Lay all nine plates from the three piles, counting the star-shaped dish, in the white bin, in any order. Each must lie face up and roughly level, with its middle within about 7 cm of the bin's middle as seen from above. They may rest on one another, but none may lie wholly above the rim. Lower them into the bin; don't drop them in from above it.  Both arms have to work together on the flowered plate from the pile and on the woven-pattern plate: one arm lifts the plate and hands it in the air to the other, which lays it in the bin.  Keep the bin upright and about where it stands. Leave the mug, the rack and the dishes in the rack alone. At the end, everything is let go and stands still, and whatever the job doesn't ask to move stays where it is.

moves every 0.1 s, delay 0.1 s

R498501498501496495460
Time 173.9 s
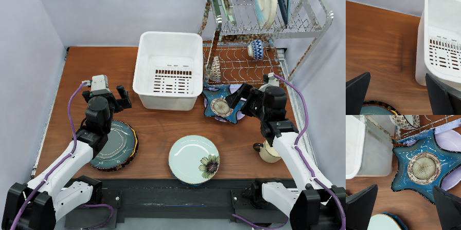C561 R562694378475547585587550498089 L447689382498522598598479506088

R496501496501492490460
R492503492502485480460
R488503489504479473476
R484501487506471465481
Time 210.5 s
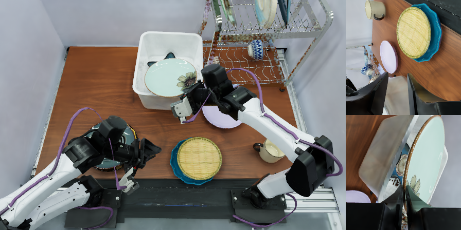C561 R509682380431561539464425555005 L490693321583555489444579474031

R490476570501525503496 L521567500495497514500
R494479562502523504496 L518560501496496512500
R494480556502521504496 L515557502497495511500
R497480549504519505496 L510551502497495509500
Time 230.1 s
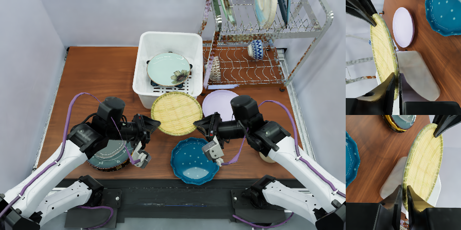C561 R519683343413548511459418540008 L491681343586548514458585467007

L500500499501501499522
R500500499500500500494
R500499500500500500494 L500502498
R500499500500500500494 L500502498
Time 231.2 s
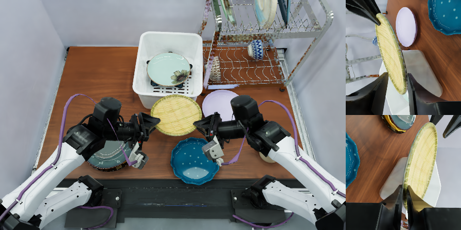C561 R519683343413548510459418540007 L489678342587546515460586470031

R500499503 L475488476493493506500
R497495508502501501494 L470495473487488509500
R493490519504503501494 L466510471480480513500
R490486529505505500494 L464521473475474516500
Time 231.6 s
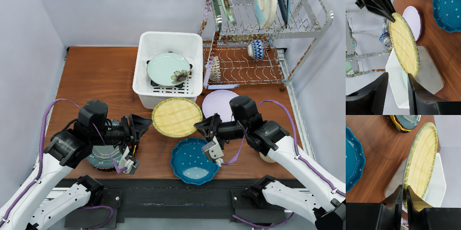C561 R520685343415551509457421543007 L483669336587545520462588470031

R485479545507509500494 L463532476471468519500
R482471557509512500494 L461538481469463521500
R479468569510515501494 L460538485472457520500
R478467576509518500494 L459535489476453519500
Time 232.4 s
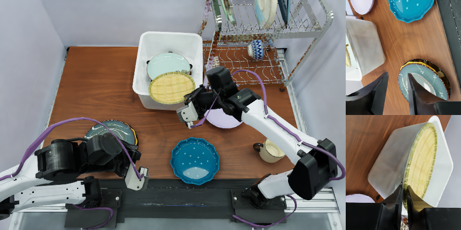C561 R510685374427562528460427555007 L472680318560573531473556422031

R484478577504522502494 L462543508504445510500
R486479573505522502494 L461549509507446510500
R490480564505520503494 L459550513513449507500
R493481557504518503494 L459547516518452504500
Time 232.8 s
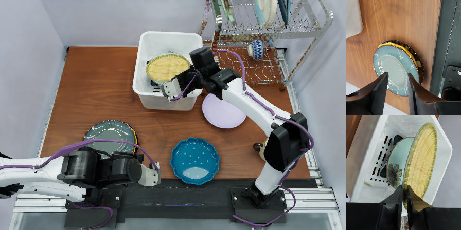C561 R504684396435564541469428563007 L466694316535580548503550414031

R495481549504516503494 L460541522521461501500
R496481544505514503494 L462535526522468499500
R499481537506512504494 L469524528520478498500
R501482531506510504494 L477516528518486497500
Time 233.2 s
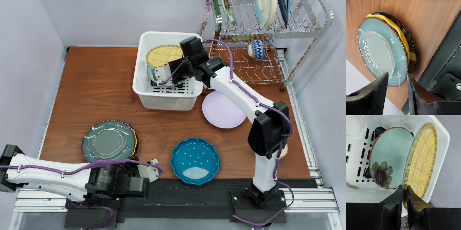C561 R501684409441564549477429567007 L457710319512576563527559424031

R502481522506507504494 L486504523515491498500
R502479517506505503494 L490498518513495500500
R502478513506504503494 L492494513511498504500
R501477512506503504494 L490494512510498506500
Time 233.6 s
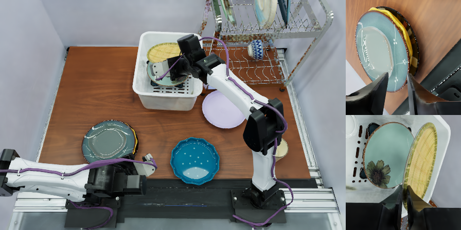C561 R501685412444565551481429568007 L455713322512572568539560430031

R501478512507502504494 L488495512510498507500
R501480511507502504494 L487495511510498507500
R500481511506502503494 L488495510509498507500
R499482510506502503494 L489495508507499506500
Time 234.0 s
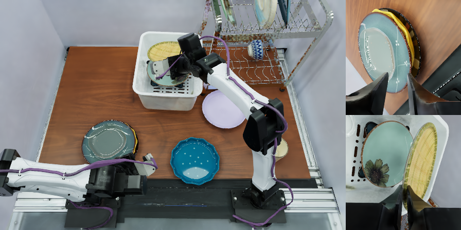C561 R501684413444564552482429568007 L455713323511570571539563432031

R498485507505501503494 L492495506506499503500
R498493504503500502494 L495497504504499502500
L497499502
R500503499
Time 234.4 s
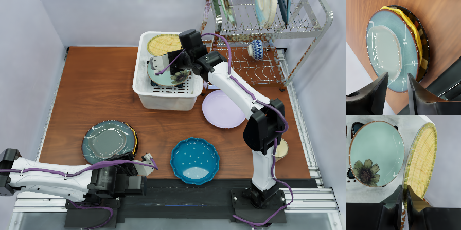C561 R501679416443560557485425564007 L453712325507566575537568437031

R501504498
R501504498
R501504498
R501504498
R500504498
R500504498
R500504498
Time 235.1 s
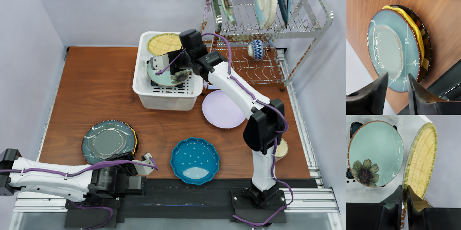C561 R501679416443559557485425564007 L452712325506565575537568437031

R500503498
R500501498
hold
hold
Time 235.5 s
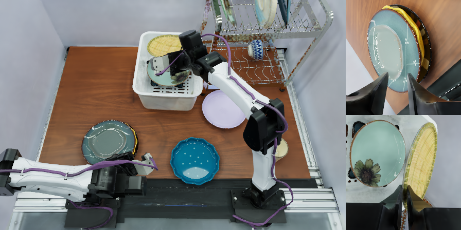C561 R501680416443560556485425565007 L452712325506565575537568437031

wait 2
R500505501500499499494 L500500500
R501512502500497499494 L499501500
R502524505500495498494 L497502503500497500500
R502534508500493497494 L496504506501495501500
R502538509501493497494 L493505509500493500500
R498541510502492497494 L494506511499493499500
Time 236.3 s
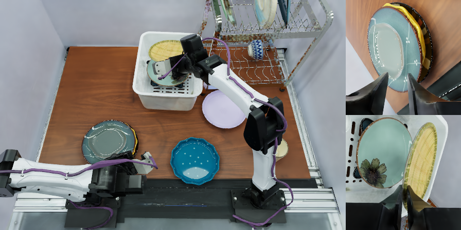C561 R503687416443563553481427566007 L451713326503565575539569439031

R495543508502492498494 L496505511496495496500
R493544507502492498494 L499505510494496495500
R494538506502494499494 L501507509494498494500
R494530506502496499494 L502509508494500495500
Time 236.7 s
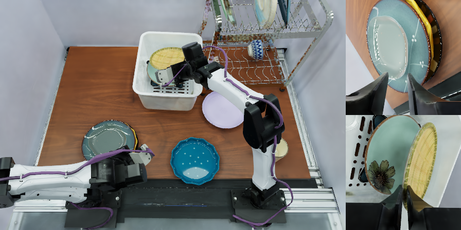C561 R503700416442564549476428565007 L448714330497567574546566441031

R495521506503497500494 L502513507496502497500
R495517506503498500494 L503514507497503497500
R496513505 L504514508499504497500
R497511504 L504513509499504497500
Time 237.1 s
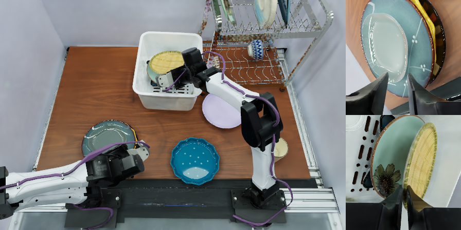C561 R503705417441564550475427564007 L446718332496570571548564439031

R497509504 L505512509499504496500
R497509503 L506511509499503495500
R498510502 L507509509497504494500
R498511502 L507508508495504492500
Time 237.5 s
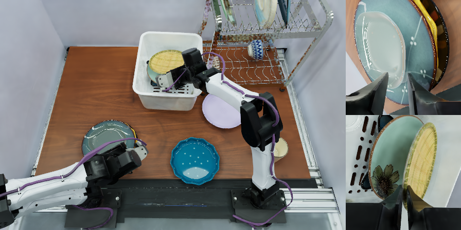C561 R502705418440563550475426563007 L444722333496572570548562438031

R498510501 L508505508494504491500
R499507500 L509505507494505491500
L511504505495506492500
R499498500 L511504504496506493500
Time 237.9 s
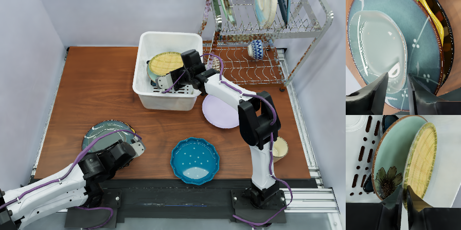C561 R502708418441564549474427563007 L442724335499576565553556436031

R500498500 L512501504498506494500
R500498500 L511501503499505494500
R500498500 L510501502500504495500
L510500502500503495500
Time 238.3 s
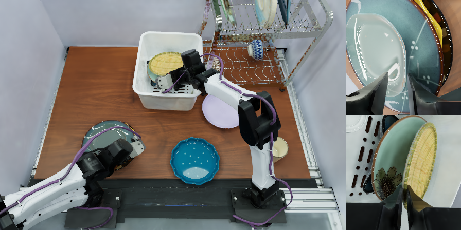C561 R502708418441564549473427563007 L443725336502577563552553433031

L509500502500503496500
L508500502500502496500
L505500501
L502500501
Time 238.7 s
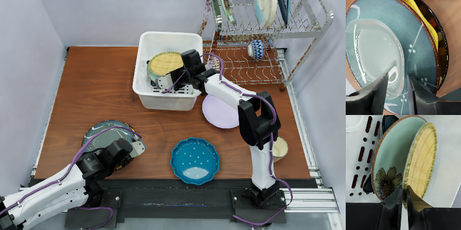C561 R502708418441564549473427563007 L445725336506577563552552432031

hold
hold
hold
hold
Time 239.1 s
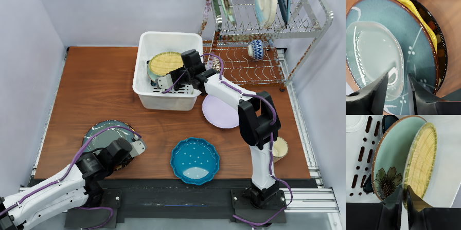C561 R502708418441564549473427563007 L445725336507577563553551432031

R500501499497500500508
R500503499495500499500
R501506498491500497500
R501508498488500496500
R501513498485500495500
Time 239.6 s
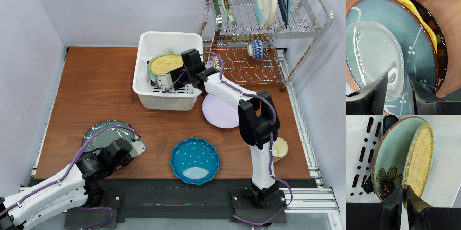C561 R502707418441565548473428564007 L445725336507577563553551432031

R503520495483500494500
R504526491481501493500
R506531488479501492500
R507533487478501491500
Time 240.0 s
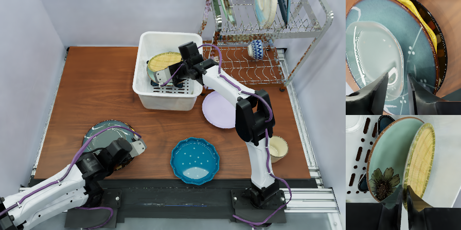C561 R501706420442569542471433569007 L445725336507577563553551432031

R507533486478501491500
R508537484480501492500
R510542481481501493500
R510543480483501493500
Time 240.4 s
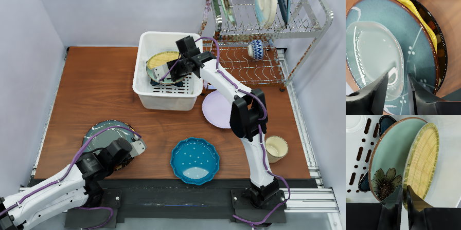C561 R500706421444574537469439573007 L445725336507577563553551432031

R510540481484502493500
R509539482485502494500
R509538482485502494508
R509537482485502494500
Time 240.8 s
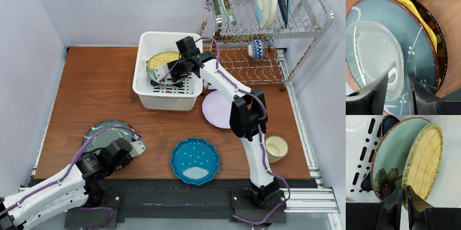C561 R500707421444575536468440574008 L445725336507577563553551432031

R509537483485502494500
R508534484487501494500
R507523486490501495508
R506512488492501497500
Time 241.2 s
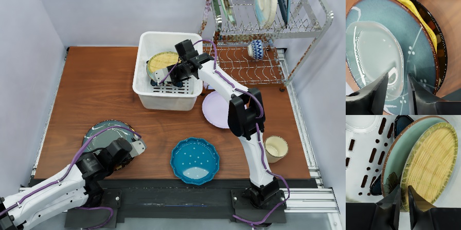C561 R501713419446578531467446578012 L445725336507577563553551432031

R506507490494501497508
R505506491495501498500
R504506492496500498500
R501501497
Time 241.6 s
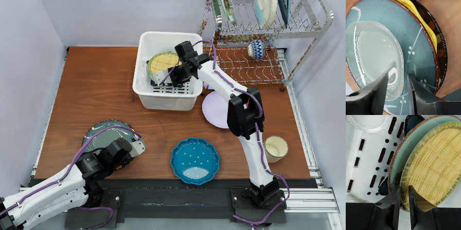C561 R503717416449582526467453582012 L445725336507577563553551432031

R498493504503499501500
R497492505504499502508
R497492505504499502500
R497492505504499501500
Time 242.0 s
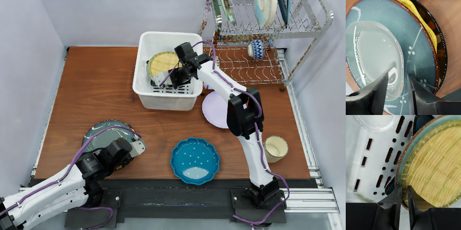C561 R503718415450583525467455583011 L445725336507577563553551432031

R497492505504499501500
R497493504504499501500
R497493504504499501500
R498493504503499501500
R498494503503499501500
R499494502
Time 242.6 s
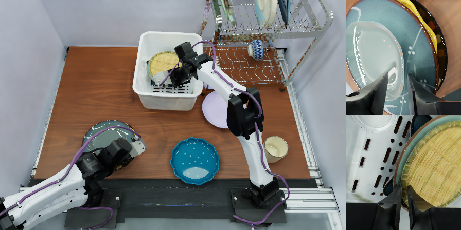C561 R503717416450583525466454582010 L445725336507577563553551432031

R499495502
R500495501
R500495500
R500496500
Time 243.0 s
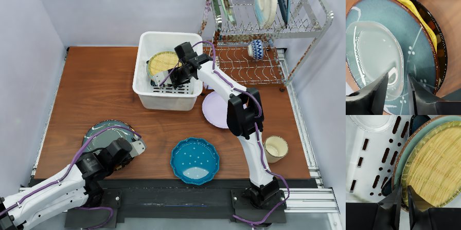C561 R503717416449582526466453582010 L445725336507577563553551432031

R500496500500500501527 L500500500500500500470
R500496500500500501527 L500500500500500500470
R500496499500500500520 L500500500500500500480
R502500495 L501498502
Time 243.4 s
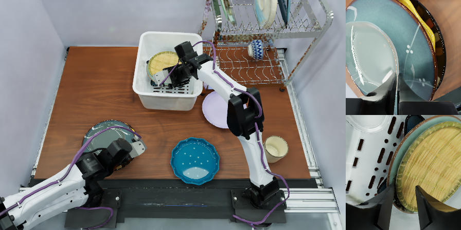C561 R502716418448581528466451580036 L445725336507578562552550431003

R502501495 L501498502
R502501495 L501498502
R502501495 L501498502
R503499495 L501498502
R502497495 L501498502
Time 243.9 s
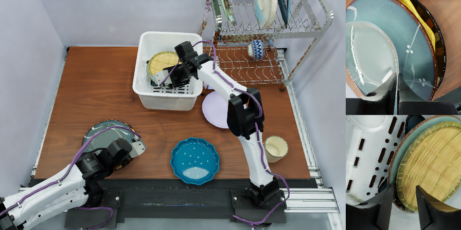C561 R502716417448581527466451580036 L445725336507578562552550431003

R503491494 L501497502
R503486493 L501496501
R502474493 L502489501
R501462494504501503500 L502481501
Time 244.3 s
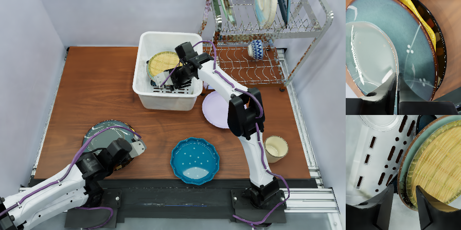C561 R504717414451584523465457583036 L445725336507578562552550431003

R502451493505501504500 L503469502
R505447491505501504500 L505459503500500499498
R513449486504501503500 L509451504499503500498
R519451482503501503500 L512448503497505501498
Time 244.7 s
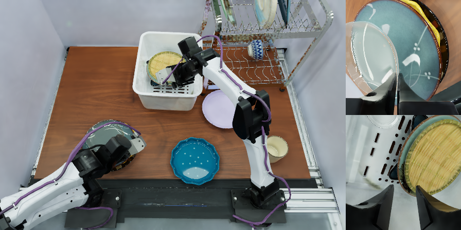C561 R507705410450583525465455582036 L446717336507578563552550431003

R529453476502502503500 L518444504496508503498
R538458470501502503500 L522441504495510504498
R550472467500504503500 L529440508495514504498
R556484466499504502500 L533441510494516504498
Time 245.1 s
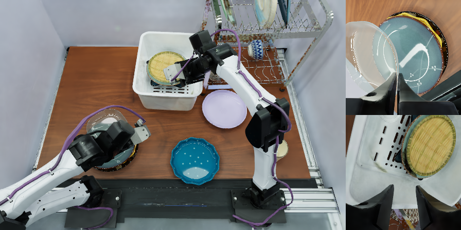C561 R516689401448581527468452582036 L452700339510579560549549428003

R559502467498505502500 L538449519495519504498
R558512470497505502500 L543456527495521503498
R554526471497506502500 L545468539497522502498
R549531473498506502500 L545472547499523501498
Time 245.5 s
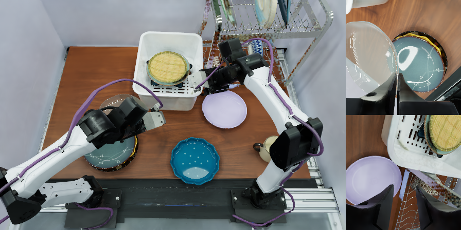C561 R537687387450582527476456587036 L465685347516583553535545418003

R540536471500507502500 L544477555501523499498
R533537471503507503500 L547478560503524497498
R523540471507508502500 L547480566505523495498
R517542472510510501500 L546481569507523494498
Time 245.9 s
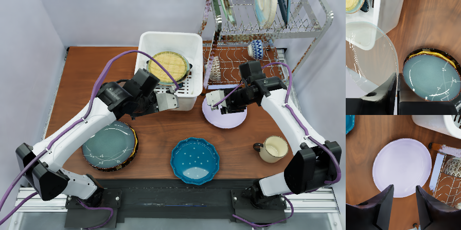C561 R552698371453584527484462591036 L475681364521586546520543412003

R510545480514512501500 L543485572508523494498
R508546488516514500500 L540487573509522493498
R504543503516513500500 L536490572509521493498
R501538514515511501500 L533492570510521493498
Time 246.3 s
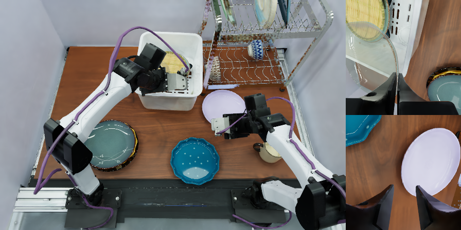C561 R557715357456582536493457590036 L485682386530585544507544410003

R501527526513509501500 L528493563510519494498
R500521529511507501500 L525494557510518494498
R498510527509504501500 L521494548510516494498
R498505522507503501500 L519493542510515494498
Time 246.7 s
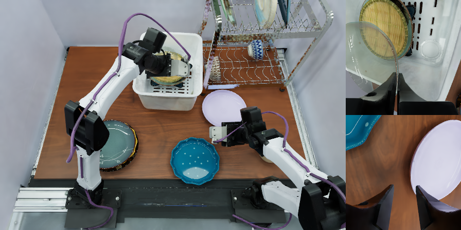C561 R558724358458579544499451587036 L490686405538582542496547412003

R499502516506502500500 L516491533509512494498
R499502513504502500500 L515488528508511494498
R500504510503502500500 L514485519508509494498
R501505509502502499500 L513484511507507495498
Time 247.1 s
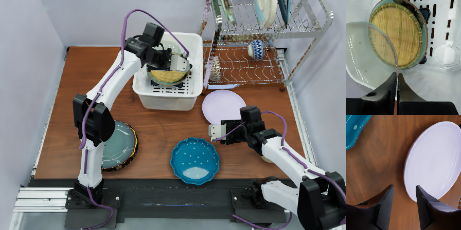C561 R557724360457577547499448585036 L491689415542581542490550414003

R501505508 L512484505506505495498
R501503506 L512484504505504495498
R500500505 L512484504505504495498
R499499503 L511484503505504495498
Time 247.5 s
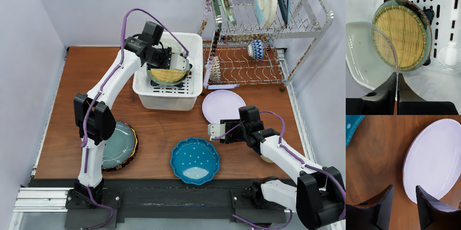C561 R558726362459577548500447585036 L491688416544580542489551415003

L510485503505504496498
L508486503504503497498
L505489502503501498498
R499501498 L502492501
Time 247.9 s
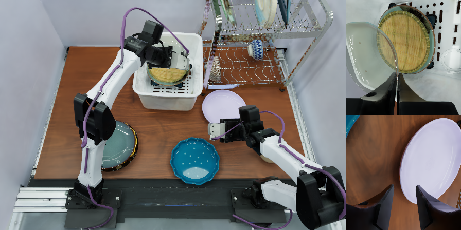C561 R558725363459576550501446584036 L493686417547577543488554417003

R499501498
R499501498 L499502498
L498502498
L499502498
L499502498
L498502498
L499502498
L499502498
L499502498
L499502498
L499502498
L499502498
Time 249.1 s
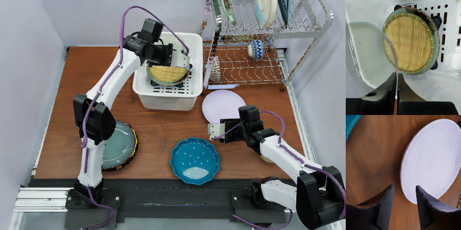C561 R558725363459577550501446584036 L494684418548576544489555418003

L499502498
L499502499
L499501499
L499501499
L500508501499501501498
L501515502
R500502503500500501500 L503528505499502501498
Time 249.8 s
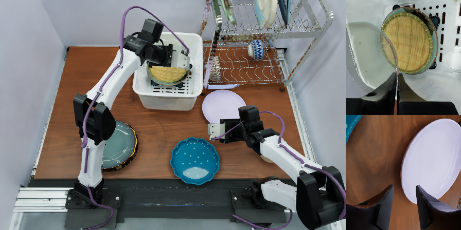C561 R558726362459577549500446584036 L494685417548576543488554417003

R499505506499500502500 L504538508500503502498
R499510510 L506540512502504501498
R499513513499500502500 L508540515503505500498
R498512516 L509538515504505499498
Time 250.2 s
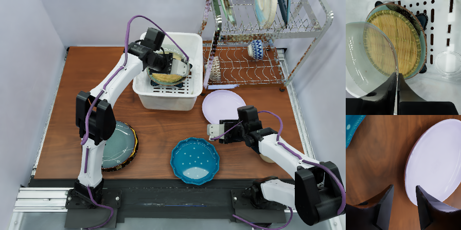C561 R557729362459579546500449586036 L493697416546580538486549414003

R499510518502500502500 L508539515504505499498
R499508519503500502500 L508538513504504499498
R500506518504500502500 L507536512503504499498
R499502517504500502500 L507528512503503498498
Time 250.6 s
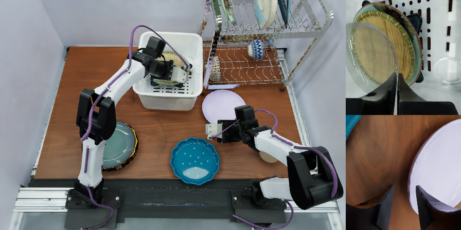C561 R557734364459580543500453588036 L493708417545581538484549415003

R500499516505500502500 L507523512503503498498
R500497513505500502500 L506516510503503498498
R500495512505500502500 L505512509503503499498
R501495509504499502500 L505510507502503499498
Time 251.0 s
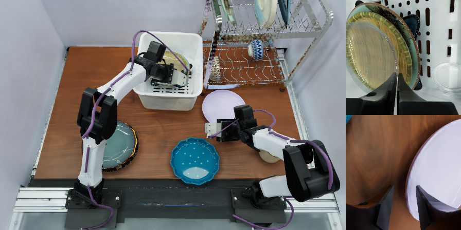C561 R557736366459580544501452587036 L494712418546580539484551415003

R501496508503499501500 L504509507501502499498
R501497507 L504510506
R501497507 L504510506
R501497506 L503509505
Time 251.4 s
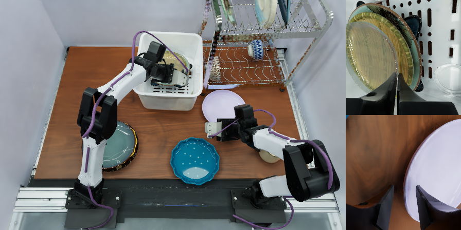C561 R557735367458579545501451587036 L494713419546579540484552416003

R501497505 L503505503
R499497504 L502500502
R499498503 L501498501
R499499502
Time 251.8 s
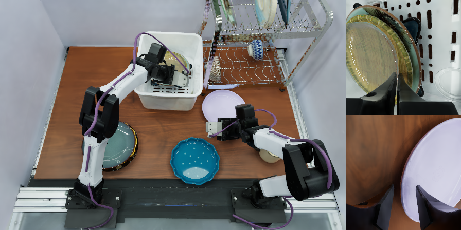C561 R557735368458578546500449586036 L495715419547579539483552416003

hold
R500498501
R500498501
R500498501
R500498501
R500498501
R500498501
R500498501
R500498501
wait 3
